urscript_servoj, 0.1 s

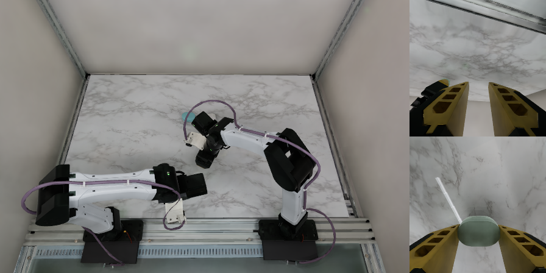R joints 45 110 75 -43 -6 -23, 274 -15 46, 9 22 -97, 92 -39 -1, 60. L joints -75 81 58 -66 -21 92, 113 96 112, 33 6 -94, -21 98 -1, 31. Camera -164 1 956, 50 -1 -86, -1 -100 1
servoj([0.7931, 1.9193, 1.3117, -0.7490, -0.0986, -0.4022]) # right
rq_move(93) # right
servoj([-1.3090, 1.4068, 1.0047, -1.1449, -0.3590, 1.6054]) # left
rq_move(171) # left

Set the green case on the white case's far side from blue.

servoj([0.7038, 1.9600, 1.3694, -0.7442, -0.0646, -0.2585]) # right
rq_move(103) # right
